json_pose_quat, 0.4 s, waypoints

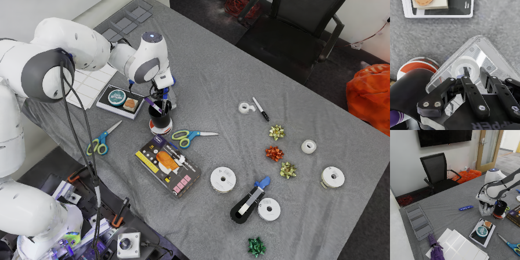R 614 97 54, -3 -2 -100, 95 30 -4, 26. Camera 193 -443 1052, 35 29 -89, 64 -77 0
{"arm": {"position": [0.614, 0.097, 0.054], "rotation": [0.005, -0.591, -0.806, 0.018], "gripper": 0.026}}

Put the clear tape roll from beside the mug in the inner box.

{"arm": {"position": [0.612, 0.097, 0.056], "gripper": 0.034}}
